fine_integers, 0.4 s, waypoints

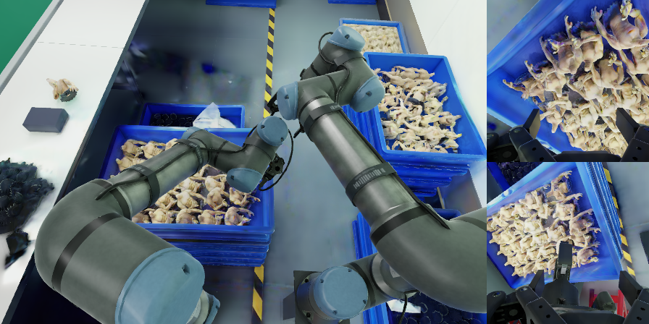R 439 -102 887, -15 39 -91, -40 -86 -30, 87. L 388 17 733, 18 27 -95, -82 58 1, 87. Camera -92 -14 1600, 50 2 -87, 5 -100 0
43858,-10248,88696,-27085,5352,3276,8698,38774,1749,73286,-13053,25223,2261,8737

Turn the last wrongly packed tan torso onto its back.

done
